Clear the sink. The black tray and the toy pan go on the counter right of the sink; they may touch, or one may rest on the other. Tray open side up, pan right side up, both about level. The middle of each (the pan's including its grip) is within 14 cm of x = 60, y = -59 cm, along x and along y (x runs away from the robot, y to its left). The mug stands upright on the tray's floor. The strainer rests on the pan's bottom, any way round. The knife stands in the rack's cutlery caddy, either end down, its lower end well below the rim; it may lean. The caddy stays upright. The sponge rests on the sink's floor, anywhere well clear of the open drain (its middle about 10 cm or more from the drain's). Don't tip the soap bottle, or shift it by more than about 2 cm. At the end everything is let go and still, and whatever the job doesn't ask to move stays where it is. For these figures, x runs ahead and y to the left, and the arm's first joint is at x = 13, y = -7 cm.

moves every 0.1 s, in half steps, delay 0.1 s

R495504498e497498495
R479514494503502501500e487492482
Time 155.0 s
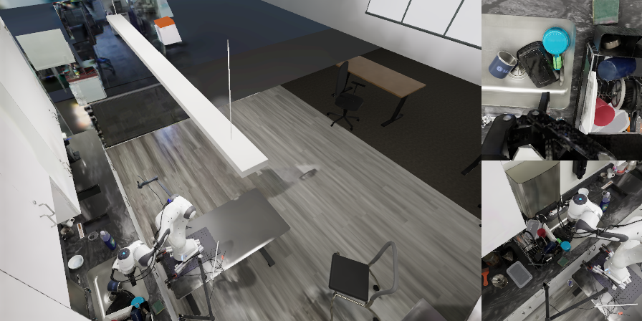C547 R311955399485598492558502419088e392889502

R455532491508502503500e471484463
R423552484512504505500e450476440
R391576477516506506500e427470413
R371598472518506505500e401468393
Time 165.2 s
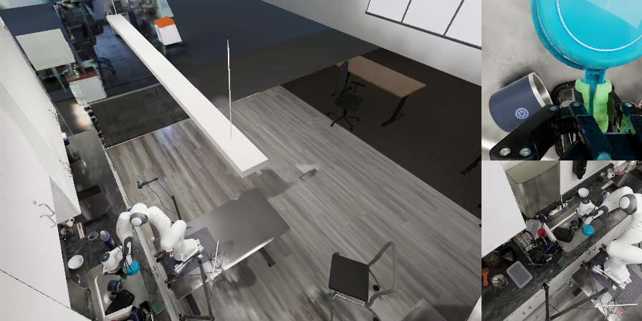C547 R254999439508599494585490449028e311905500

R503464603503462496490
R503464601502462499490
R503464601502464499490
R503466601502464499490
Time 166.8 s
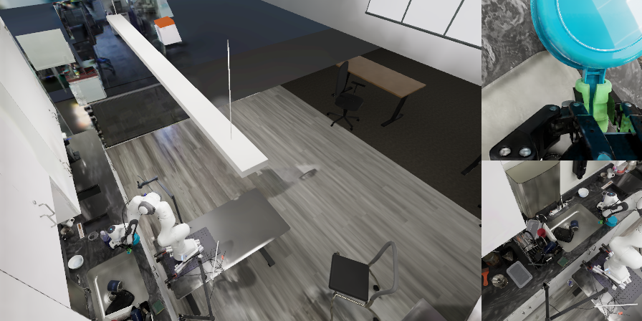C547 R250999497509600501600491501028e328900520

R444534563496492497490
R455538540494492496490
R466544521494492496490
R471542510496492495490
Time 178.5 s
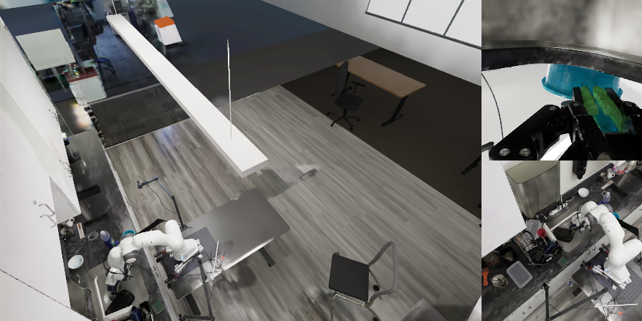C547 R234999512507500600401512507029e291954456

R502504504499500503527
R501502502498500501527
R501500502500500500527
R501500502500500500520e505500491
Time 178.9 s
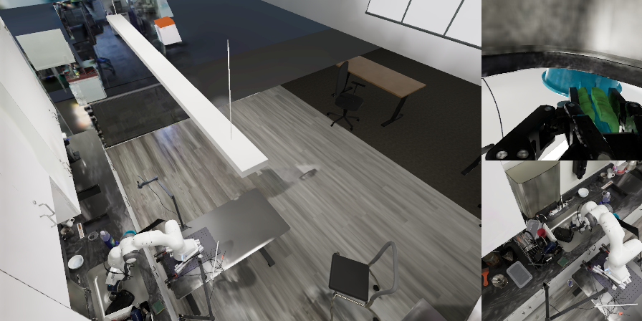C547 R234999512507500600401511507041e291954456

R502500499500500500510e505500491
R502500499
hold
hold
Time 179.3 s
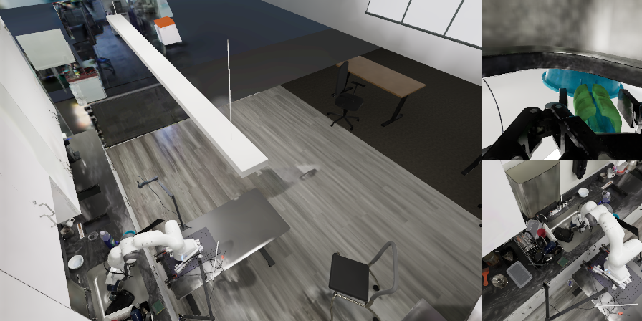C547 R234999512508500600401510508056e291954455

hold
hold
hold
hold
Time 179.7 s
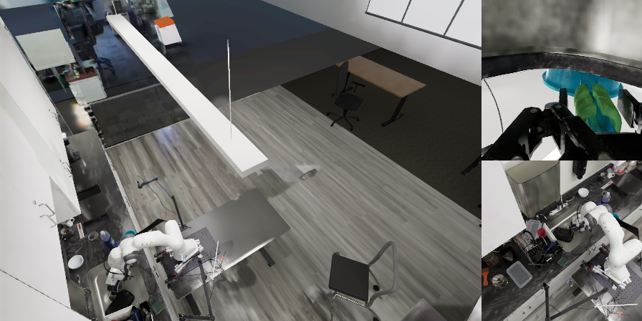C547 R234999512507500600401510507056e291954455

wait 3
R498486483
R498470468
R495454444498500496512
R496436428497498495512
R500438422494492483510
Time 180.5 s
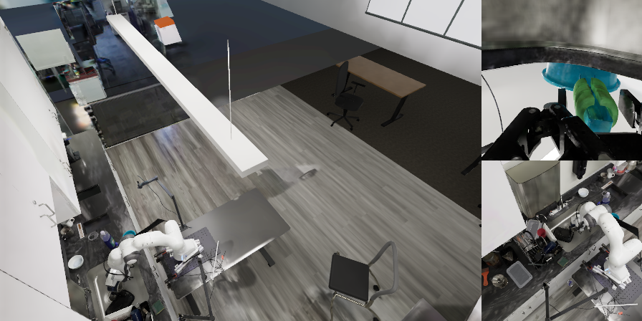C547 R234999508506500600401510506063e292953453

R508446425490486474500
R518460431484478463500
R521468438483472457500
R516474441481468456500e534400501
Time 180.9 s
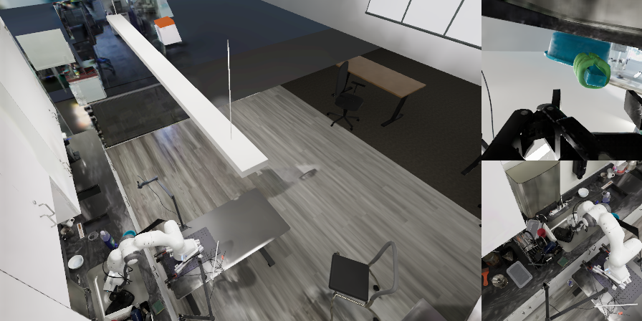C547 R234999496500505600402522499068e296945450

R512474443480464454500
R509474442480462454500
R511472441480462454500
R511472441480462454500
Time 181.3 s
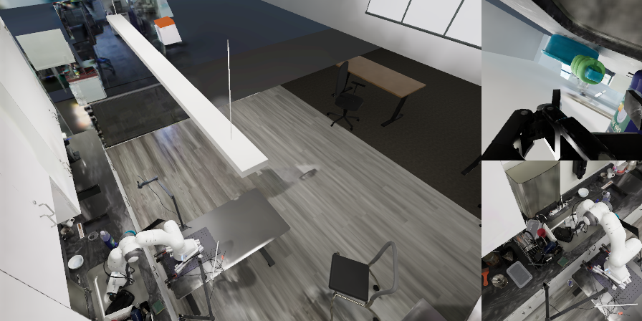C547 R237999487488517598411541482068e300935449

R509472440480462454500
R509474440480462454500
R507474441478462455500
R508474443478462455500
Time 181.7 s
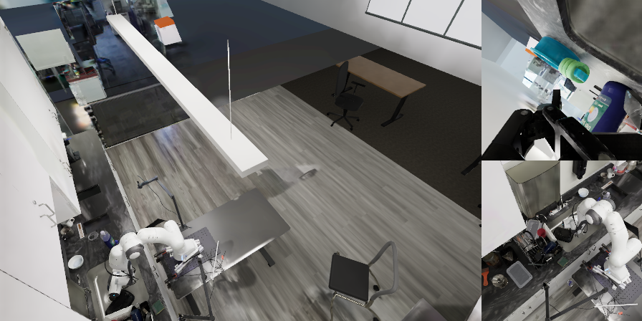C547 R239999477478531593426557464068e304925450

R506474444478462455500
R506472444478460455500
R506474444481460456500
R506474444482460458500
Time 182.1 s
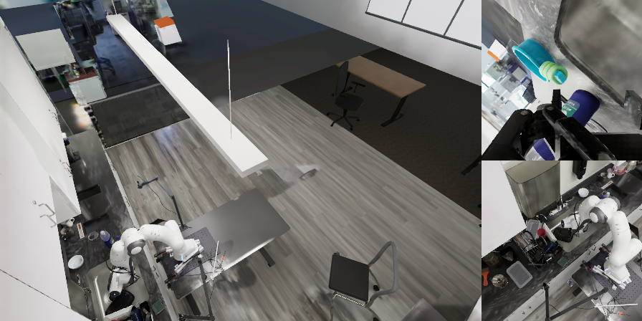C547 R241999467472547584447566446068e308916454

R508476443482460458500
R509480440481458460500
R513482440481458460500
R515486439482456462500
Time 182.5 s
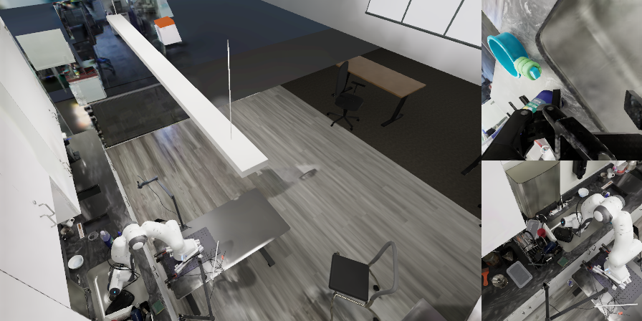C547 R243999457469562572473568431068e312910459

R519488439482456464500
R521492438482456467500
R523496438482454467500
R525500437482454469500
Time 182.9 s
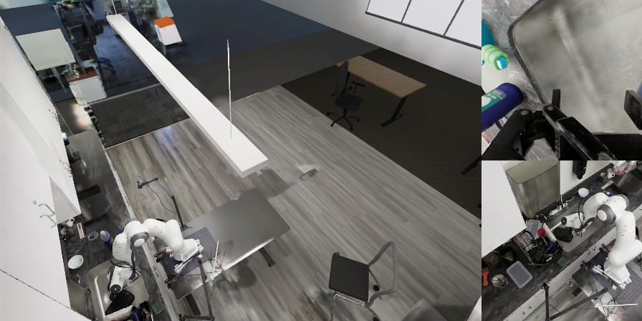C547 R246999446467574558501562422068e314906462

R525502437483452470500
R525504437483450475500
R524506435482450477500
R522508436481448480500
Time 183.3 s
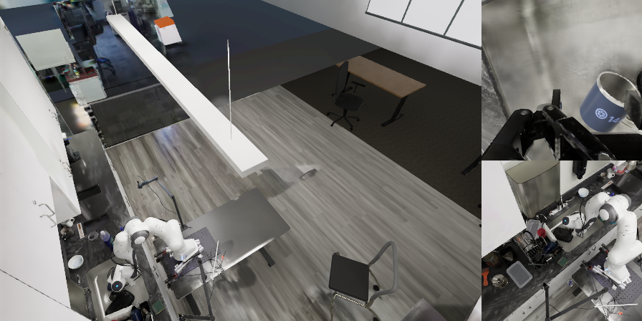C547 R251999435468585543529551419068e315904465

R520510437482446482500
R518512438482446482500
R518516438482446482500
R519520433482444482500
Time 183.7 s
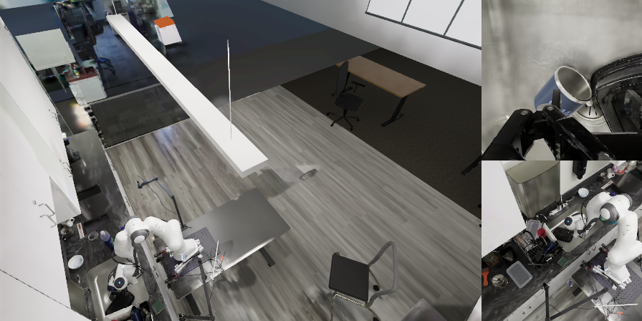C547 R256999425470592525553538424068e314904467

R518526431482444482500
R519530429480446483500
R519532429480446483500
R517532425480446483500
